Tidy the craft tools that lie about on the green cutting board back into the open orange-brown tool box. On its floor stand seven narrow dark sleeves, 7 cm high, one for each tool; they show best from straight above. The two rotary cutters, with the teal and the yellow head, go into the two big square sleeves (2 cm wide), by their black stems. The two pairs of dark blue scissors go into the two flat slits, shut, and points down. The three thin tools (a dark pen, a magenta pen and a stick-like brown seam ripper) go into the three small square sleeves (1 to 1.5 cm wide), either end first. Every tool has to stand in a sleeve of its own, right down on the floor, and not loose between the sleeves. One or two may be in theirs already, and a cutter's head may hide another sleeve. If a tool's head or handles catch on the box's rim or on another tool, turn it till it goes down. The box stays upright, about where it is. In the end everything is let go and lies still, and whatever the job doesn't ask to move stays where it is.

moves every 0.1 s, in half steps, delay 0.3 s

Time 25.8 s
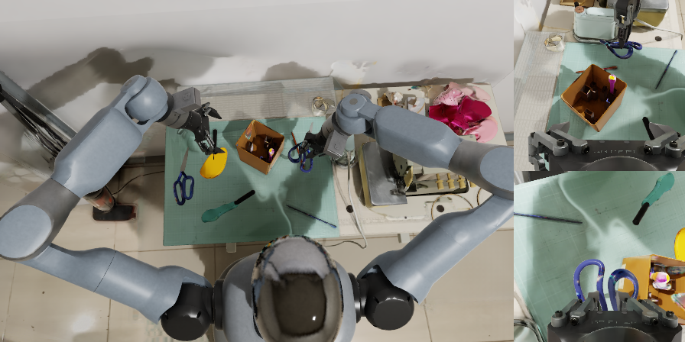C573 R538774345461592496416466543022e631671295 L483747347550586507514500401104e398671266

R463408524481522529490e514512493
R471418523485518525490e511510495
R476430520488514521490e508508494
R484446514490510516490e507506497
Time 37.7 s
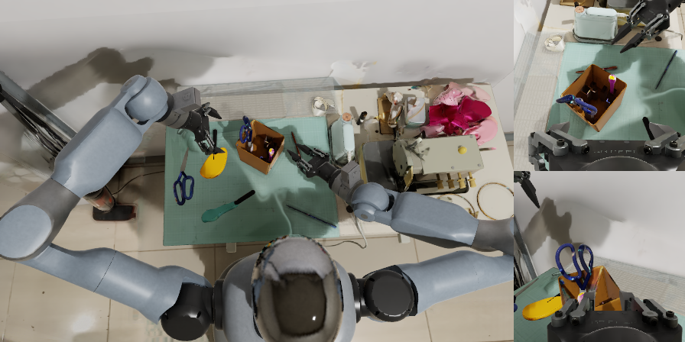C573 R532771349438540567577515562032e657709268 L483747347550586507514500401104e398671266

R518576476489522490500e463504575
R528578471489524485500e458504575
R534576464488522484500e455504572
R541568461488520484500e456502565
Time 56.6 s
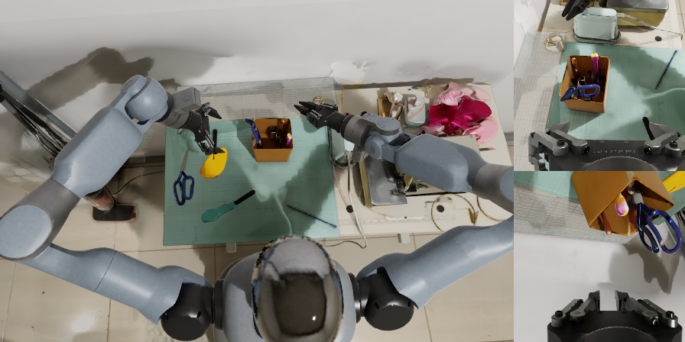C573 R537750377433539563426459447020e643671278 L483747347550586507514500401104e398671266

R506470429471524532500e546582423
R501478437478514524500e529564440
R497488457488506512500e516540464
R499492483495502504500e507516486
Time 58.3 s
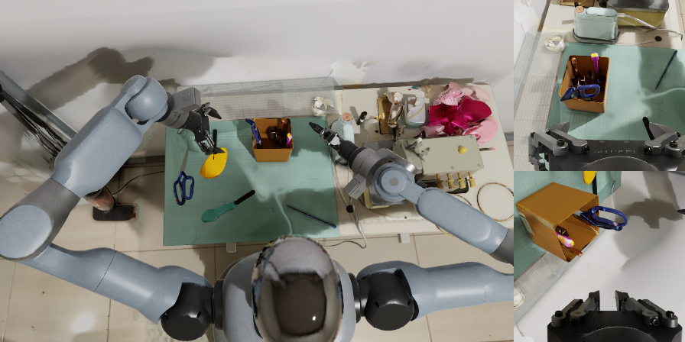C573 R547752356444547569448416515020e661702250 L483747347550586507514500401104e398671266

R568622400429546531500e498526406
R569618383428548530500e492508400
R566606369431548526500e487490398
R560592361432546521500e482472400
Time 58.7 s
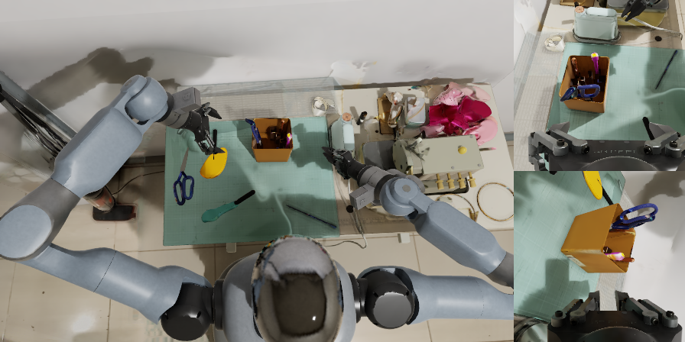C573 R560776340451565559482427566020e661710235 L483747347550586507514500401104e398671266

R552572358436542519500e478458411
R543552367441538517500e475448423
R537536381448534511500e475446439
R526522401460528508500e478450453
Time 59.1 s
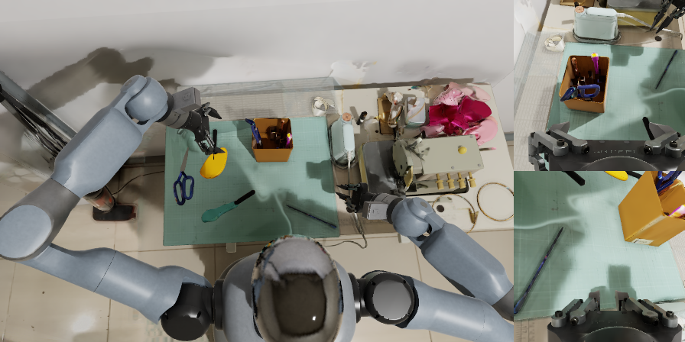C573 R571794313454580538519467592020e658707217 L483747347550586507514500401104e398671266

R518512425471520505500e481458465
R512506455482512504500e489474481
R505502482492504502500e495488494
R503502496
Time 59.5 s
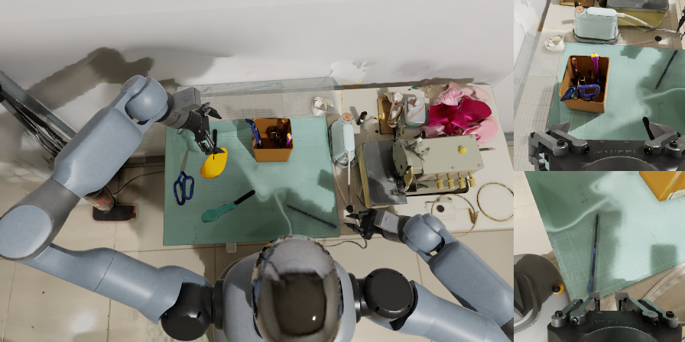C573 R577799293455586522539497592020e654698206 L483747347550586507514500401104e398671266

hold
hold
R504502500
R504502500
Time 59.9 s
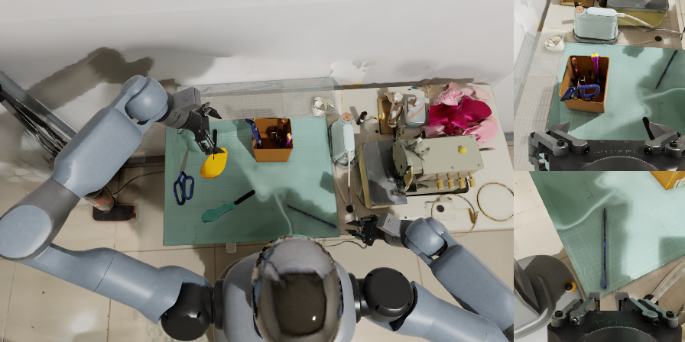C573 R577799291454587520541500591020e653696205 L483747347550586507514500401104e398671266

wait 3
R485526505500500500507
R469550510500500500507
R461564505498500501505e529540570
R468560506e523544562
R474548510
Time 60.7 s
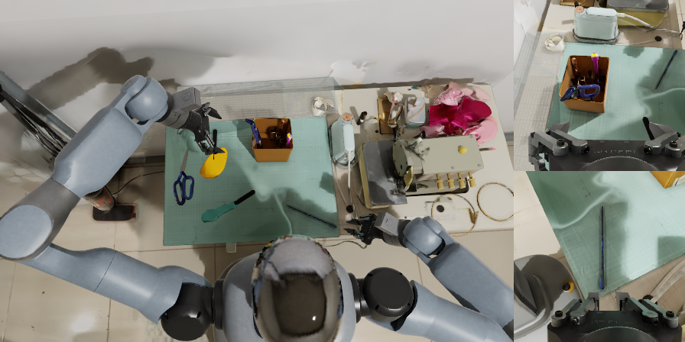C573 R575804292455587521541500591026e656698210 L483747347550586507514500401104e398671266

R485530509
R495512503500500500474
R501502502500500500474e500508496
R500500500500500500483
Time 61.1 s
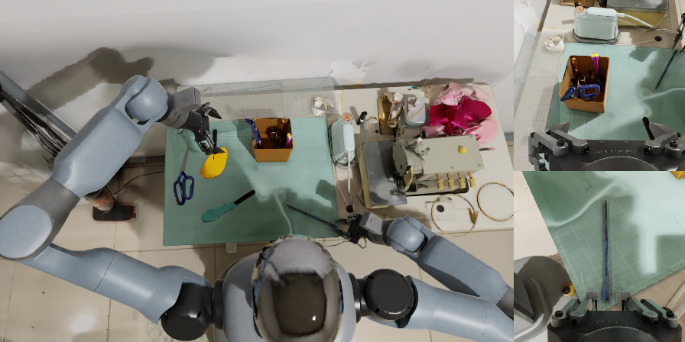C573 R569814293454587520541501591026e660704221 L483747347550586507514500401104e398671266

hold
hold
hold
R500490500
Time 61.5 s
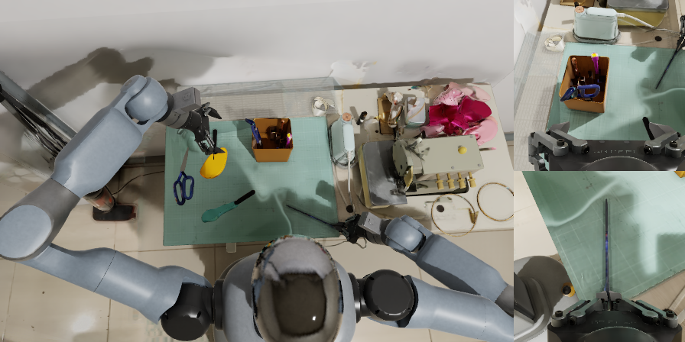C573 R569814294454587520541501591004e660705222 L483747347550586507514500401104e398671266

R501480502
R496458502
R496440502
R495456503e488508461
R495482504e494508483
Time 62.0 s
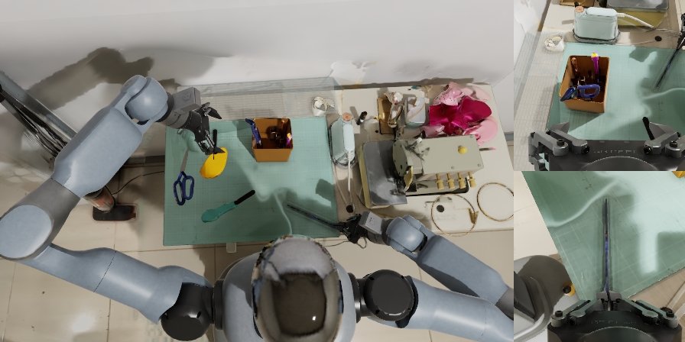C573 R570811293455587519542501591004e659705219 L483747347550586507514500401104e398671266

R496498500
R497498499
R497498499
hold
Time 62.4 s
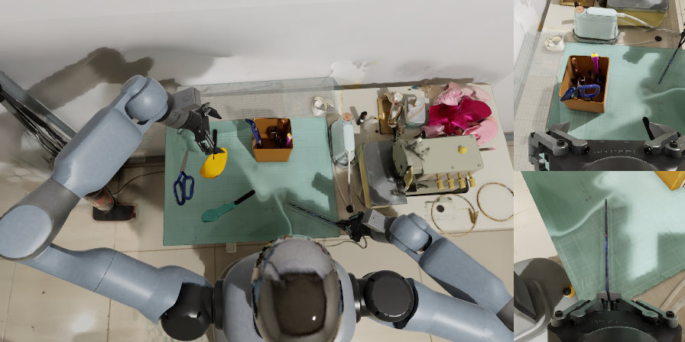C573 R570805294455587520541500591004e658706214 L483747347550586507514500401104e398671266

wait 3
R498500505504498500498e501500502
R499496525510492498498e503504512
R497488550520484495498e508508527
R493478579531476492498e511512541
R490468600541470489498e512512554
R480454618549462488498e514510567
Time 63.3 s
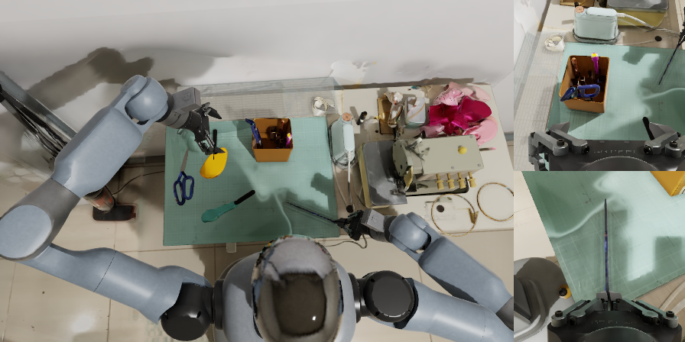C573 R569804298455586524535493593003e659706217 L483747347550586507514500401104e398671266

R474440627555456485498e512508576
R464424634559452481498e510504586
R452410633565446478498e505496595
R437396625568442475498e500486599
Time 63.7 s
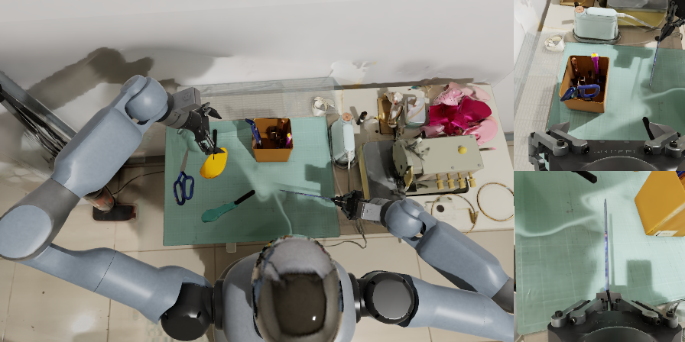C573 R565795320453579539508459591004e661708230 L483747347550586507514500401104e398671266

R431392612566440471498e494478600
R424388596566438467498e488468601
R426384588566438462498e482454597
R425384575566440458498e475446592
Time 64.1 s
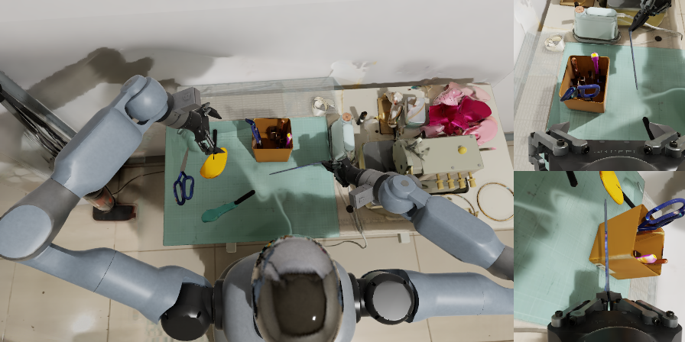C573 R552775345447566553464426556004e661705249 L483747347550586507514500401104e398671266

R429390565563444455498e469442583
R434396551560448454498e464436574
R443404547557454453498e461434563
R449412542553460453498e459432555
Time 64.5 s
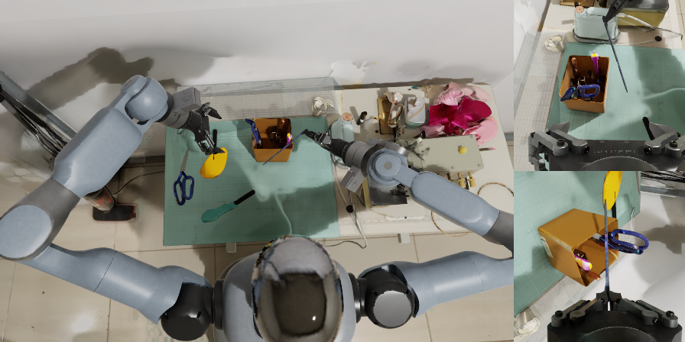C573 R537754359441557557429430496004e656696267 L483747347550586507514500401104e398671266

R455418537548466455498e459436544
R464424532543472460498e463440533
R472434529538478464498e465448525
R480446523530484470498e471456518
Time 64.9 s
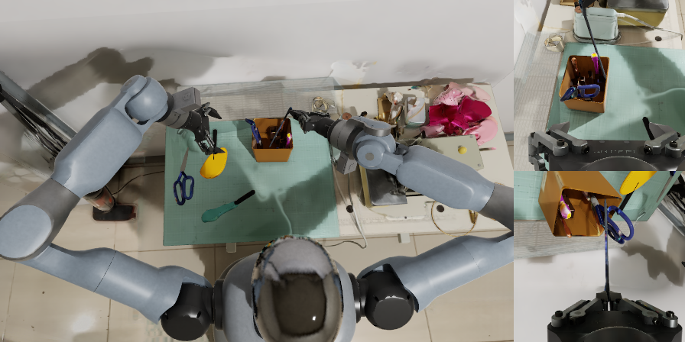C573 R526736367442555560419467452004e649684278 L483747347550586507514500401104e398671266

R486460518521490479498e477468513
R493474512512494488498e486482507
R496488506505498496498e495492503
R499494503
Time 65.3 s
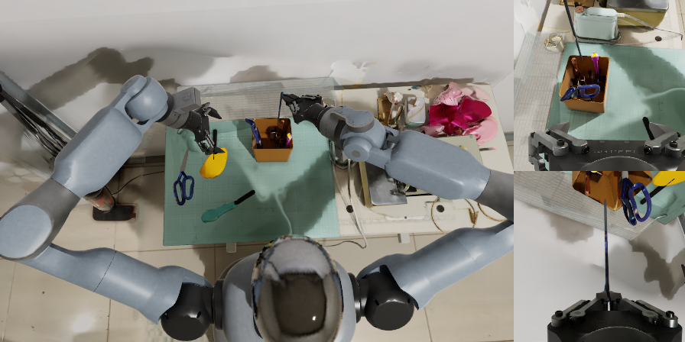C573 R522726371446553565422497438004e643675282 L483747347550586507514500401104e398671266

hold
hold
hold
R500530500
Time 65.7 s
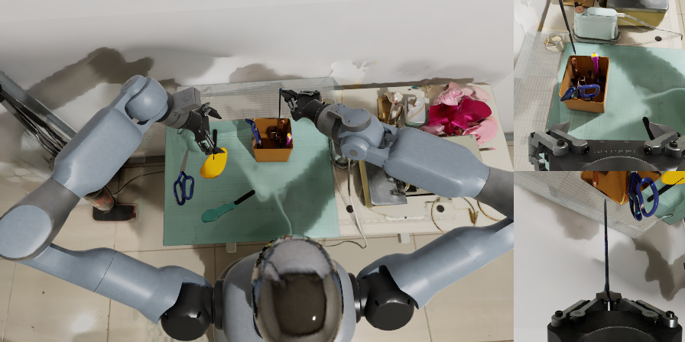C573 R522724372446553566422500437004e642674283 L483747347550586507514500401104e398671266

R501560497
R503570492
R503568492498498501498
R502564495
R503568492
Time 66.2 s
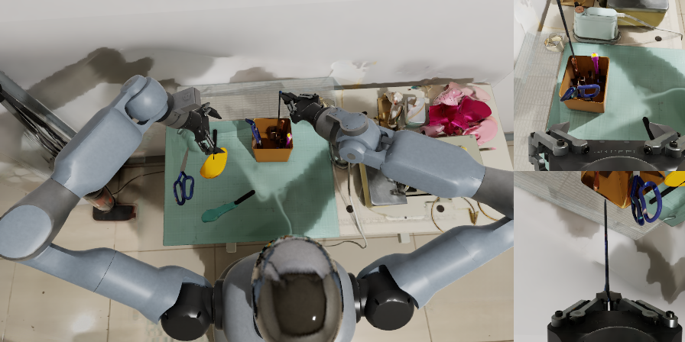C573 R522732372446553566422500437004e642676285 L483747347550586507514500401104e398671266

R499538494
R500530496
R499530498
R500536496
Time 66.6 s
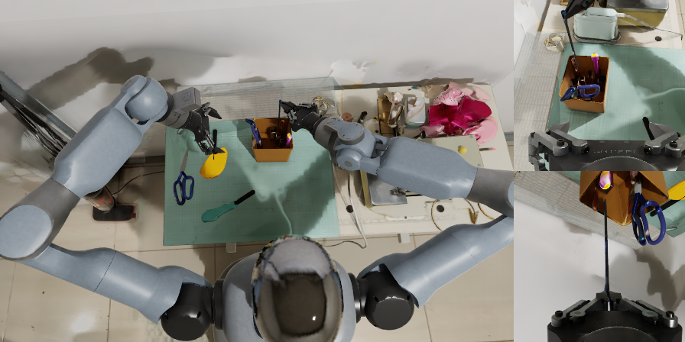C573 R522742372446552566422499437004e643679287 L483747347550586507514500401104e398671266

R500530496
R500524496
R501520497
R499516498
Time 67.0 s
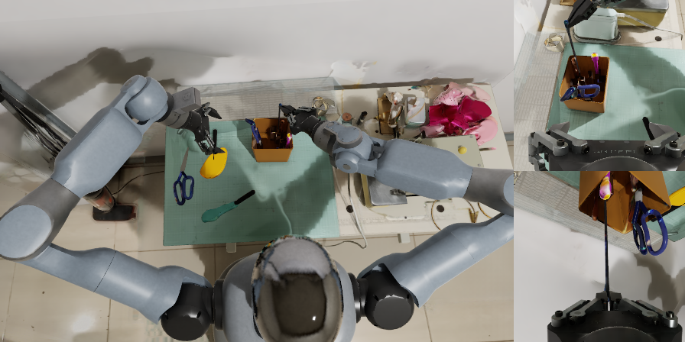C573 R522747372446552566423499437004e643681288 L483747347550586507514500401104e398671266

R499516498
R499514498
R501516497
R499512498
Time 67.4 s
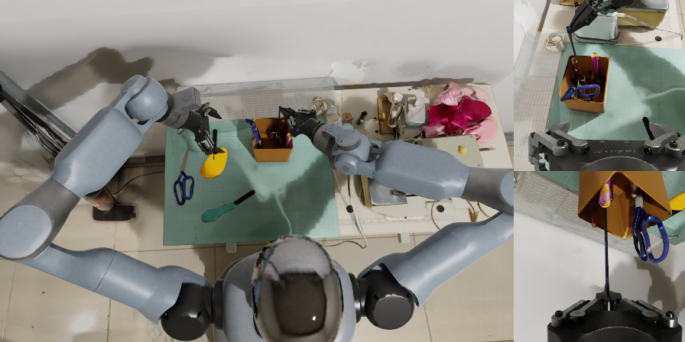C573 R522750371446552566423499437004e642682289 L483747347550586507514500401104e398671266

R499508498
hold
hold
hold
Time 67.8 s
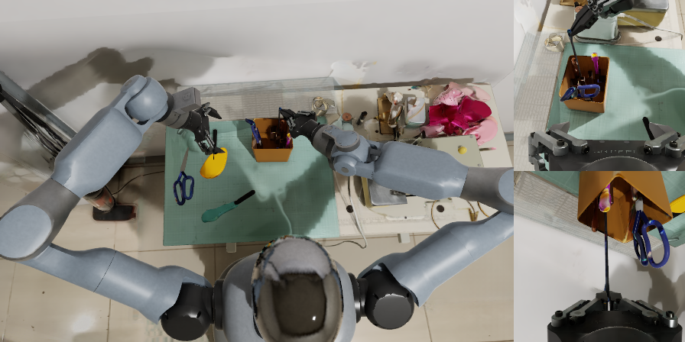C573 R522752371446552566423499437004e642682289 L483747347550586507514500401104e398671266

R501506497501500502498
R502510495503502501498
R501514493
R497514495
R499510498
R502512499
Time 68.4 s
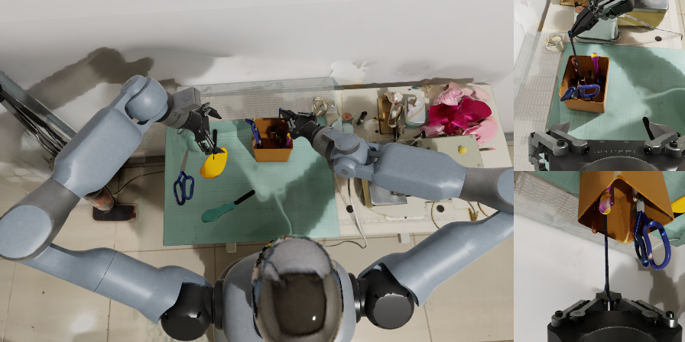C573 R523753371446551567422500437004e642683290 L483747347550586507514500401104e398671266

R500510500
R502512499
R500506500
hold
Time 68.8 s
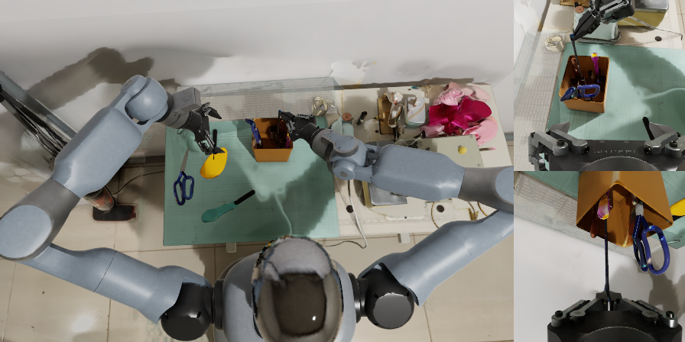C573 R522755370446551567422500437004e642684290 L483747347550586507514500401104e398671266

hold
hold
R503520501500500500506
R503540501
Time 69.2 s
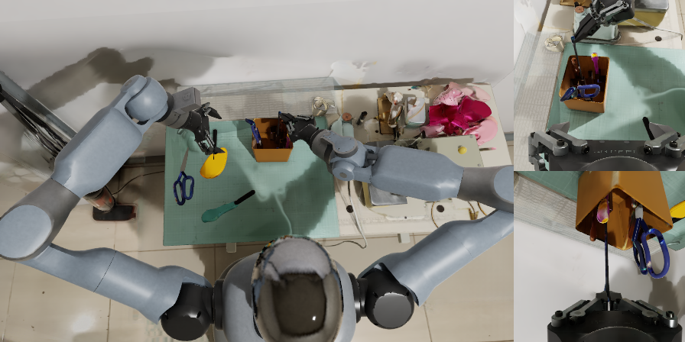C573 R522756370446551567422500437004e642684291 L483747347550586507514500401104e398671266

R504538498
R502530499
R501524502
R503530501
R503524501
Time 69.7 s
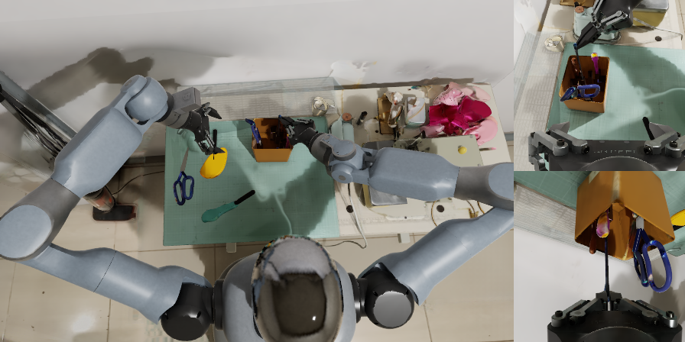C573 R522762370446551567422500437004e641686293 L483747347550586507514500401104e398671266

R503514501
R501510502
R501510502
R503514501
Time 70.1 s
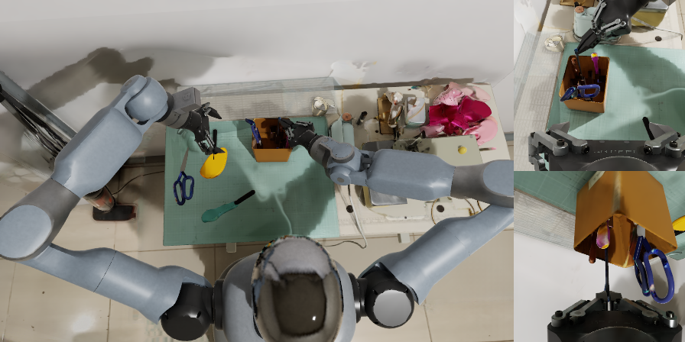C573 R523767370446551567422500437004e640688294 L483747347550586507514500401104e398671266

R503514501
R501512502
R501512502
R501508502
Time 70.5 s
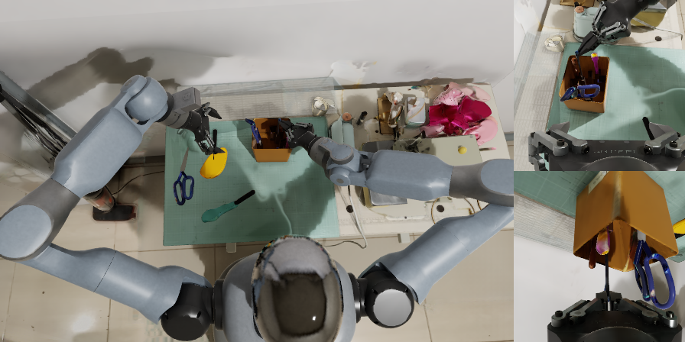C573 R523769370446551567422500437004e640688295 L483747347550586507514500401104e398671266

R503504501
hold
hold
R501500502500500500516
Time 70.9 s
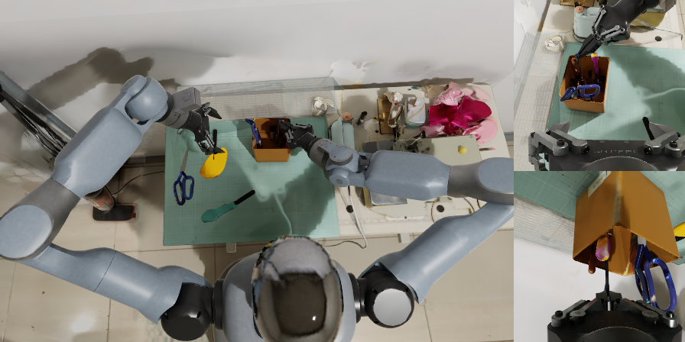C573 R523770370446551567422500437004e640689295 L483747347550586507514500401104e398671266

R501500502500500500516
R501500502500500500512
hold
hold
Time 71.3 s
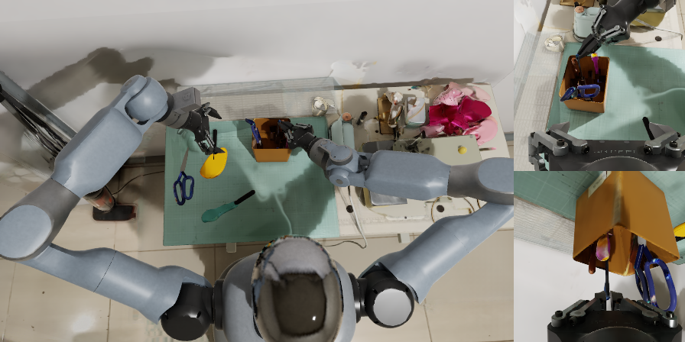C573 R523770370446551567422500437016e640689295 L483747347550586507514500401104e398671266

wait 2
R507488492
R513478485
R522458467
R529448453
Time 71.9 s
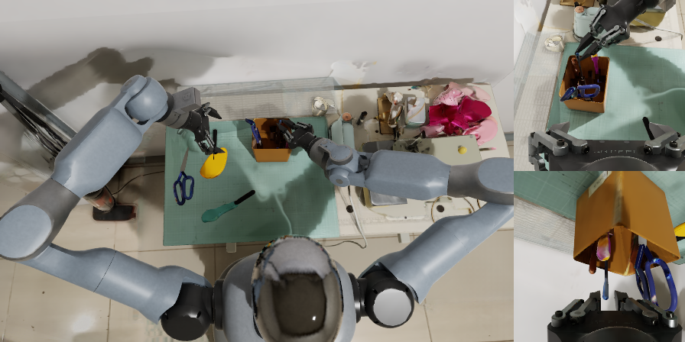C573 R524770370446551567422500437018e641689293 L483747347550586507514500401104e398671266

R516462468
R499486485
R497500495
R497500495
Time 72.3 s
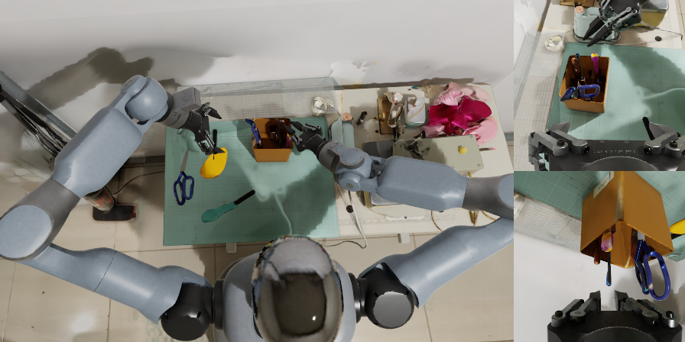C573 R529761365446551567422500437018e646688286 L483747347550586507514500401104e398671266

R497500495
hold
hold
hold
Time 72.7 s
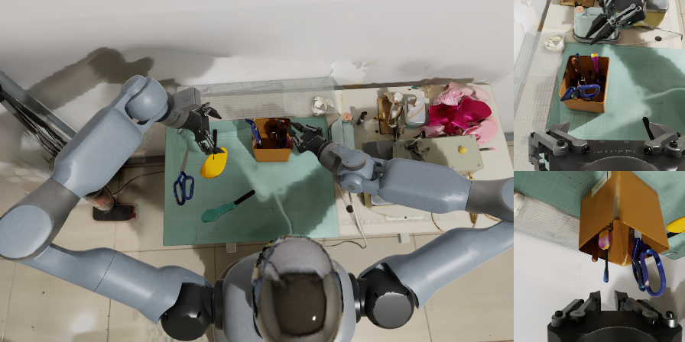C573 R528762364446551567422500437018e647688284 L483747347550586507514500401104e398671266

hold
R502498504e500500500
R506494513499506503500e498496501
R511488524498512505500e495492504
R517480536496518506500e492486506
R526474545494524507500e490482507
R530466554494528510500e488478508
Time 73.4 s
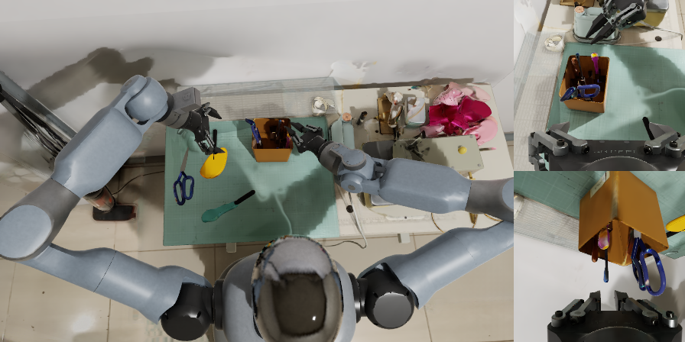C573 R529761365447551568420497440018e646687285 L483747347550586507514500401104e398671266

R536464558493532512500e487476506
R542462560493536512500e486472507
R546460556491538513500e484470508
R548460550489540514500e483466506
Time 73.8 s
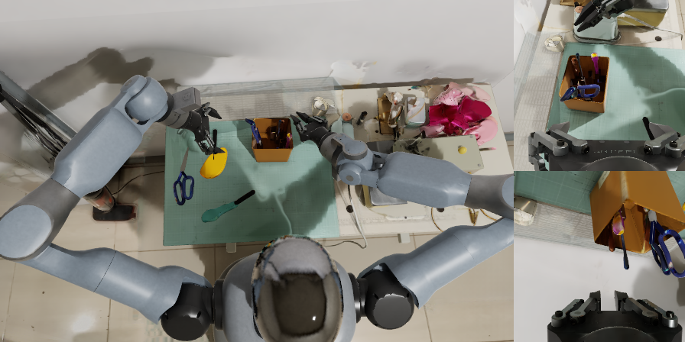C573 R535756374458553574410488458018e644683286 L483747347550586507514500401104e398671266

R552460544487542515500e480464505
R550462536484542514500e479462503
R548462526483544515500e479462503
R544464514483544515500e477462502
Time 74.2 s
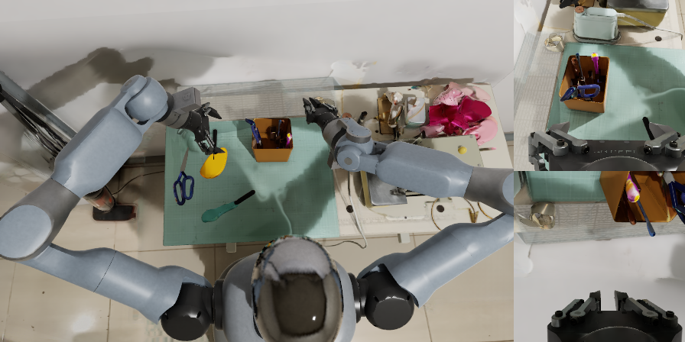C573 R545751383475558578404476487018e641676287 L483747347550586507514500401104e398671266

R538468502480542514500e478462499
R533472491478540515500e479462497
R525470482478536515500e480464494
R517472474479534512500e480466494
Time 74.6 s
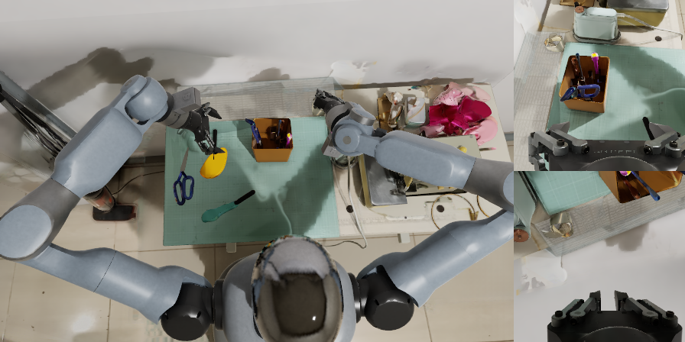C573 R555746384492568573408467521018e637669288 L483747347550586507514500401104e398671266

R509474467479532512500e480468494
R501478464479526512500e481470493
R499478465483522510500e485474492
R496478469485520509500e486478493
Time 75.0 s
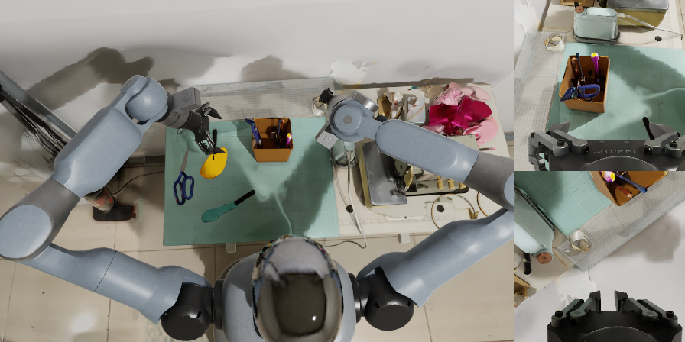C573 R558742377502580560420465549018e633662287 L483747347550586507514500401104e398671266

R493482470486516509500e488482494
R495486480491512504500e492488497
R498490490496506502500e495492498
R496494497e497496499
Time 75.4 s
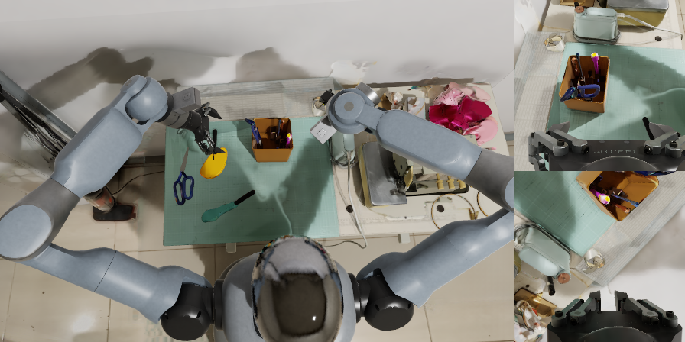C573 R557739369504587549431467564018e630658285 L483747347550586507514500401104e398671266

R499496503
hold
hold
hold
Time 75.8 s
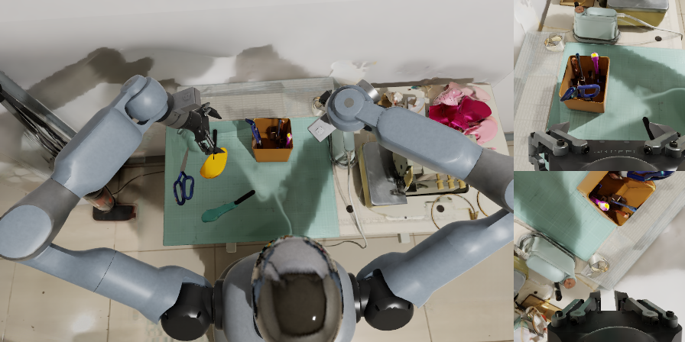C573 R557738368504588547433468566018e629657285 L483747347550586507514500401104e398671266

R501502502495504504500e500502504
R503514501484514512500e497508512
R505528502470528521500e494516525
R503532505458538529500e490524536
R494526510452542538500e490528540
R484514517452544543500e490532540
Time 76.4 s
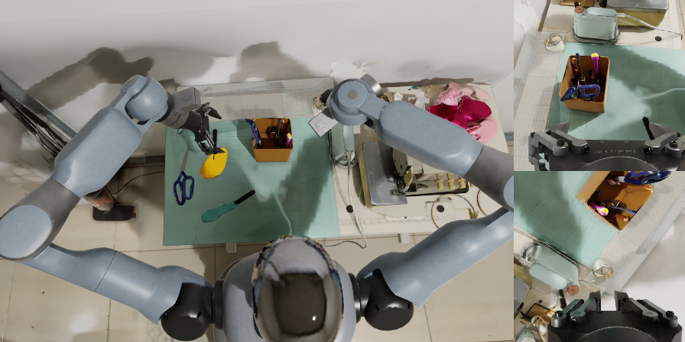C573 R557741367501593536442471576018e629658287 L483747347550586507514500401104e398671266

R481502525456542543500e491534537
R478494528462536540500e491532533
R483488530472528533500e492526526
R491490524483518519500e495516518
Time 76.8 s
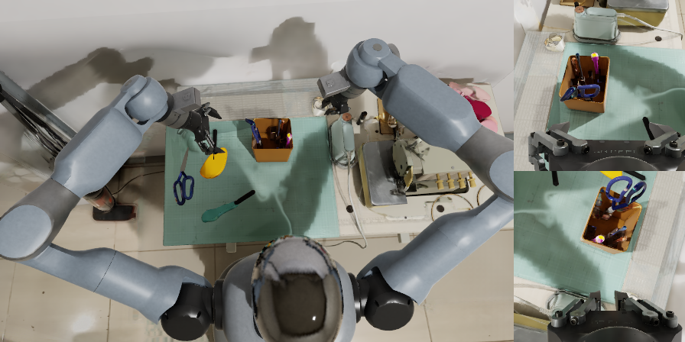C573 R553745367478598505473490596018e627664294 L483747347550586507514500401104e398671266

R500496513494508507500e497508508
hold
hold
hold
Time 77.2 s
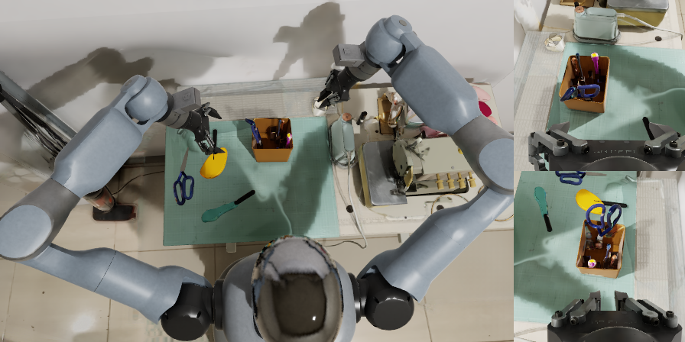C573 R550743371463593495488500599018e626667298 L483747347550586507514500401104e398671266

hold
L496504502e497502499
L488516508504498500500e493508494
L476536516508494498500e486518489
L465556519508490498500e479528483
L457572520510488498500e475536479
L450586521514486496500e471542472
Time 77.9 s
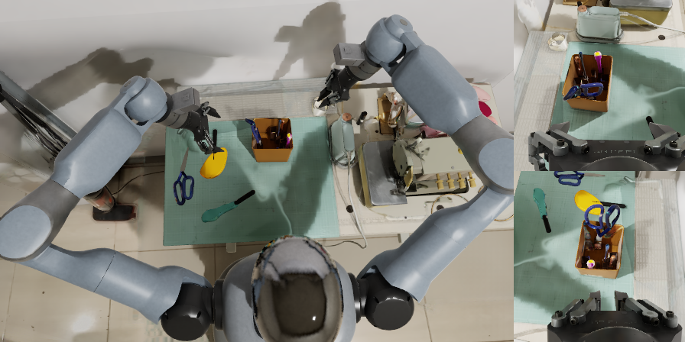C573 R550743372463593496488500599018e626668298 L480749349550586511516504401104e396673264

L446598517515484495500e469550466
L447604510514482493500e468554460
L452608501516480492500e469560453
L454610491517478490500e470562446
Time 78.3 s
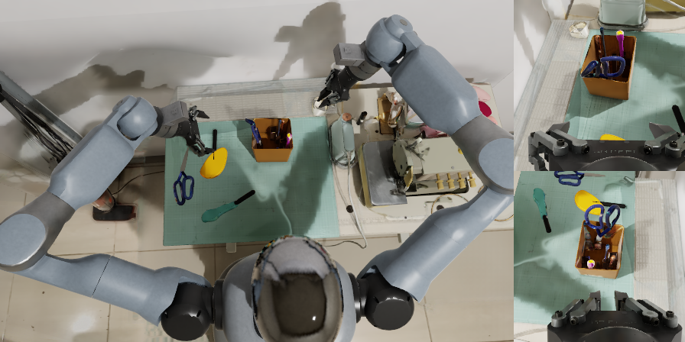C573 R550743372463593496488500599018e626668298 L470765355550583525526514404104e391681259

L463608478518476487500e474564439
L469600468519474484500e477566433
L480590457517472481500e481566427
L485578450517468479500e488566424
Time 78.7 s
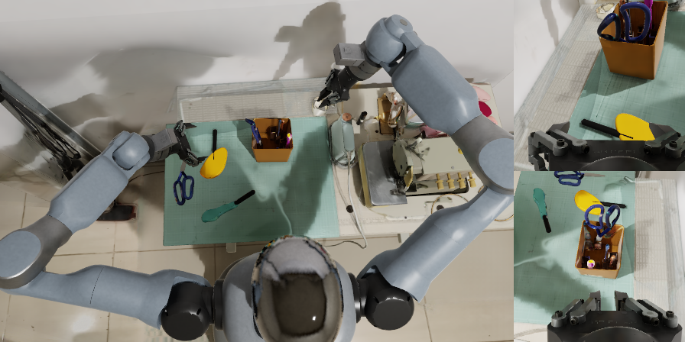C573 R550743372463593496488500599018e626668298 L460786356549574545543525413104e386693248

L488566442517464479500e494562421
L494552436516462477500e501560418
L496540431515460475500e506552420
L493528428512458474500e512550417
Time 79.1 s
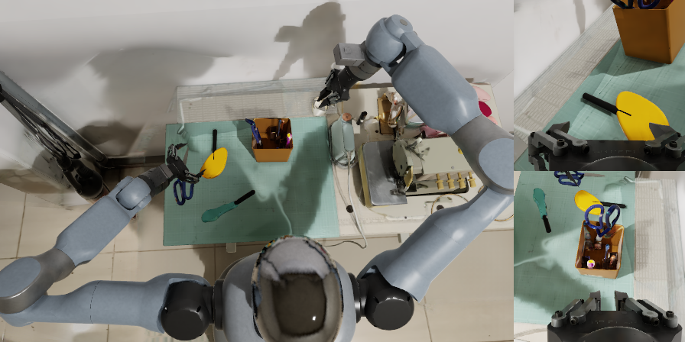C573 R550743372463593496488500599018e626668298 L454802349545559567565530430104e383706233

L492514431511454473500e516548417
L486502433510454475500e521540422
L485504425507454477500e524534424
L480500430505456478500e525530431
